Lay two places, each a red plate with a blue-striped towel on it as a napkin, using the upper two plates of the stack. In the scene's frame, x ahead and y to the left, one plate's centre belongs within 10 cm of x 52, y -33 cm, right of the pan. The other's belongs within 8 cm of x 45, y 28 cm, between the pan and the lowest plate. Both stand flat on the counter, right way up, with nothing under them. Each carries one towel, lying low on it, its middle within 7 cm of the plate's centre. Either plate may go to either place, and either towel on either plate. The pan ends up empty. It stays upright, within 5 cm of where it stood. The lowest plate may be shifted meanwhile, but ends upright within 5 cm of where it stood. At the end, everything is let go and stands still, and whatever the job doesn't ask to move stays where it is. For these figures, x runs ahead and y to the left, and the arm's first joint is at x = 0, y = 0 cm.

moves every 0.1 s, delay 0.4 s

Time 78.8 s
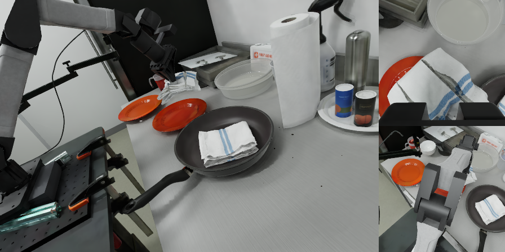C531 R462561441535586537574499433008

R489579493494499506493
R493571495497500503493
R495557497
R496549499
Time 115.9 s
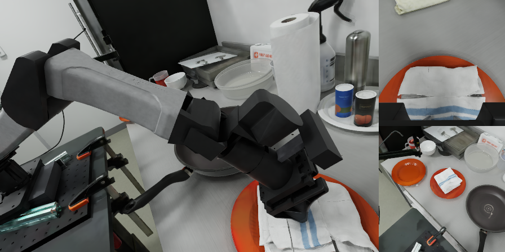C531 R523595311561578489481501402033

R496516505
R495514505
R495510504
R497504502
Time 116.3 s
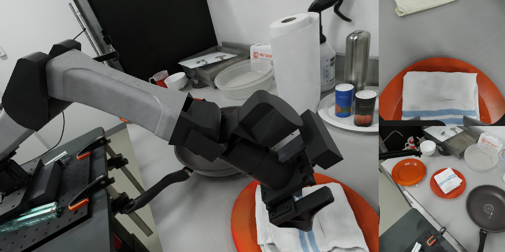C531 R524595311563577489482501402067

hold
R500499498
hold
R498489499
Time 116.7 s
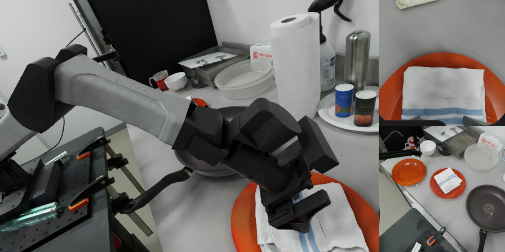C531 R523599312562578489483500401067

R497477499
R494456500500500500506
R494431500500500499506
R485413501500500498506
R481403502499500496500
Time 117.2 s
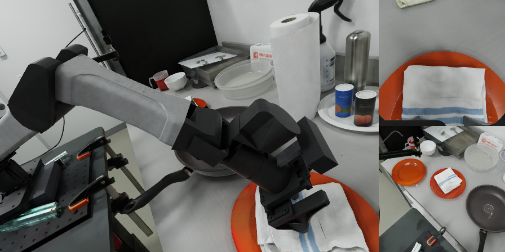C531 R522600313561578490483500401067

R473407504499500495500
R468419505499500495500
R470440504500501496500
R476456503
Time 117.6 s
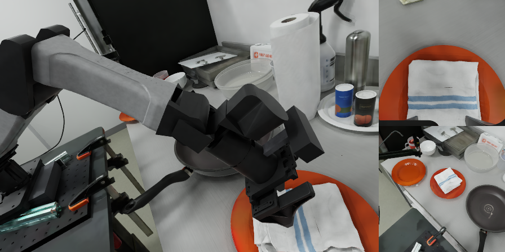C531 R516590314558581490484500401074

R489469501
R497476500500500497500
R503478499500501496500
R504477499499501496500
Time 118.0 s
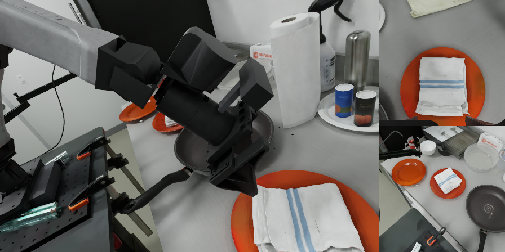C531 R505570315559580490484500401074

R504477499499500496500
R504477498500501496500
R504479499500500496500
R502484499
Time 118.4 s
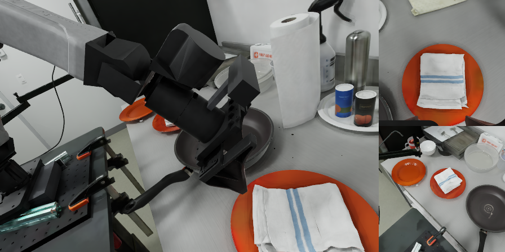C531 R502568316559580490484500401074

R501492500
hold
R498505501
R498505501
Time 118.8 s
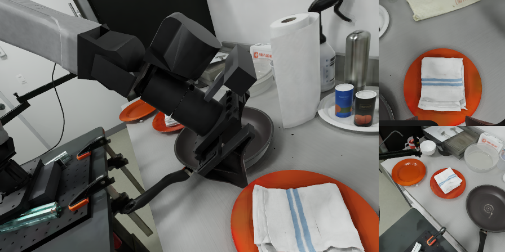C531 R504564316562578490484500401074

R498505500
R499504500
R499504500
R499504500
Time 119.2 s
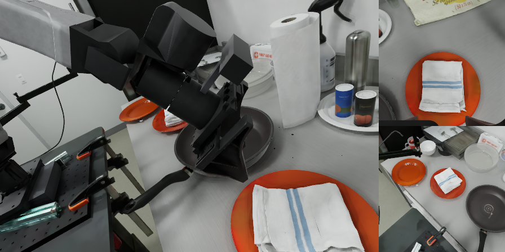C531 R504562316563577490484500401074

R500504500
R500504500
R500503500
R500503500
R500503500
R500503500
R500503500
R500503500
R500503500
R500503500
R500502500
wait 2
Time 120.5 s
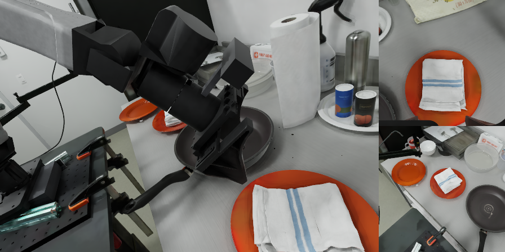C531 R504563316562578490484500401074

done
